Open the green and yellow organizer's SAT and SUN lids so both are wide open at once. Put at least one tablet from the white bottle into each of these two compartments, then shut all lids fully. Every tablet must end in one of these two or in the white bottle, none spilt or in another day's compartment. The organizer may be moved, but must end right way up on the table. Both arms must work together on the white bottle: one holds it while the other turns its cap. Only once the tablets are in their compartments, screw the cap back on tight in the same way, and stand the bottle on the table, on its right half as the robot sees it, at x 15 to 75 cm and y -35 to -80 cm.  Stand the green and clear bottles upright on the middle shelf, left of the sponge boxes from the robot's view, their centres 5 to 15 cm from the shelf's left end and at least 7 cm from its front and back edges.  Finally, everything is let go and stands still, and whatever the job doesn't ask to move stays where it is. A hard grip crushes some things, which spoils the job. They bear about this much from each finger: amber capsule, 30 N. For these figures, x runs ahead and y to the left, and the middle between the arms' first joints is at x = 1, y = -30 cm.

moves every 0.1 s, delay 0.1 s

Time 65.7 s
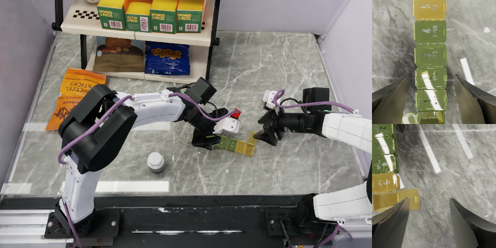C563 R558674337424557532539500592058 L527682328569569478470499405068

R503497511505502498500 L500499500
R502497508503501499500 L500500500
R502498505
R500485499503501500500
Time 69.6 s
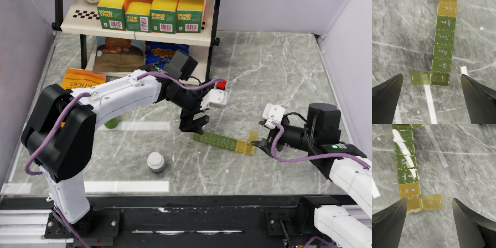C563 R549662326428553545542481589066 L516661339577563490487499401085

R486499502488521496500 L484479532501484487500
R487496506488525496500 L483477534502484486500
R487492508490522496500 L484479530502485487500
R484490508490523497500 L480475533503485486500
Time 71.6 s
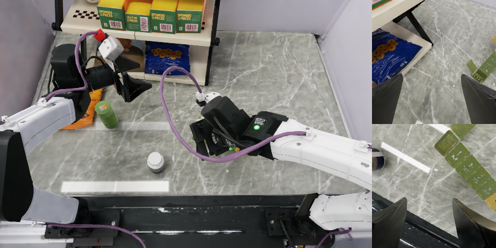C563 R511660317464585538588518543066 L467633361585508552553493415085

R489495501495514495500 L469474497509492492500
R489495500494515494500 L469476493509492492500
R484494500493516494500 L462477487509490491500
R487494502495513495500 L469478492508491493500
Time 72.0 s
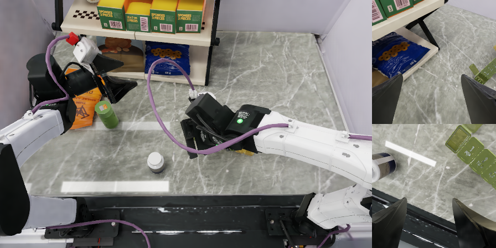C563 R506660316468589534592520533066 L458629358582500558558493419085

R490496500495514494500 L473478488509492494500
R490496499494514494500 L473480483509492494500
R484495498493515494500 L467482476509490494500
R488496500495512494500 L472483484508492495500
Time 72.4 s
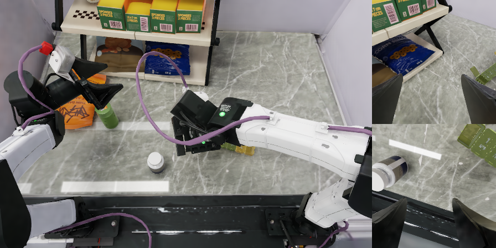C563 R499659315473592529596522519066 L448624350577491564564495423085

R485496497492514493500 L478483483509493496500
R481496493489517493500 L481486481508493496500
R472494491486519493500 L484492485505493497500
R473496488485520493500 L489490493505495498500
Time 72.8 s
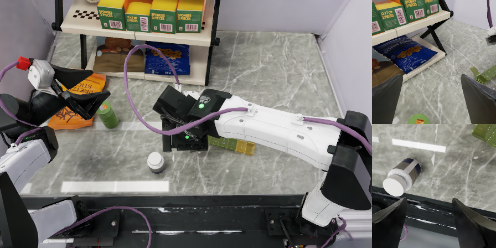C563 R491658315478595523597522506066 L444623344574486566567497425085

R484498489487516493500 L495490502504497498500
R491498489489515492500 L495496506501497497500
R495498490490513492500 L494498507500496497500
R493497491492511493500 L493500508499496497500
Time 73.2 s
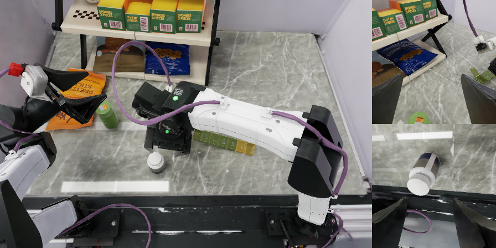C563 R484657312482597514597520489066 L444620342575484565566500425085

R494499492493509494500 L493500508499496497500
R498499493494507493500 L494499507500496498500
R501499495496505494500 L495497506501496499500
R501499497497504494500 L497496504502497500500
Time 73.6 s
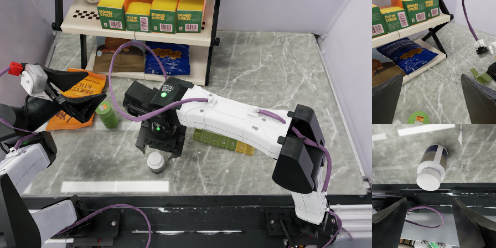C563 R479657311483598508596518480066 L443621344573484567567497426085

R501499496497504494500 L498496502
R499499496497504494500 L499497501
R498500496497505494500 L499498500
R502500496498503494500
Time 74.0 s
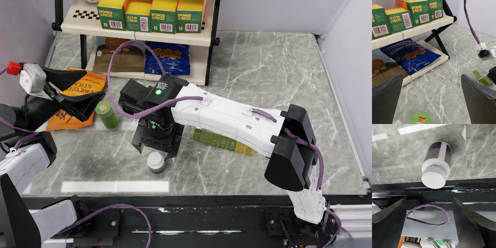C563 R477657311484599506595517476066 L442621344571483568568497427085

R504500497499502494500
R507500498500501494500 L501498500
R506500499500500495500
R506501500501500495500
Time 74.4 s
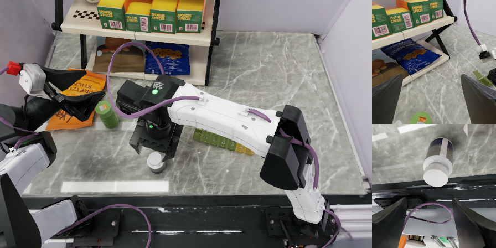C563 R477657310485599504595516473066 L442621344571483568569498427085

R506501500501500495500
R506501500501500495500
R505501500501500496500
R504501502
